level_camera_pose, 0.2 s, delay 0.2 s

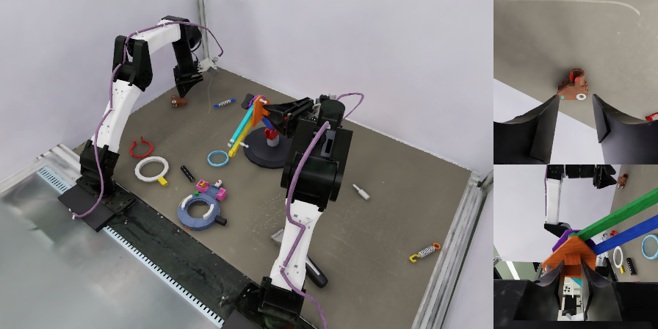R 59 549 717, -65 -1 76, 1 100 2, 21. L -246 714 1056, 9 100 3, 21 1 -98, 47. Camera 776, 0 73 68, 100 1 0
R515637429435499576501600502021 L438678514509600503521501402047

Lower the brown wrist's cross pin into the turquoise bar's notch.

R515637429435499576501600502001 L438680514508600502521500402047
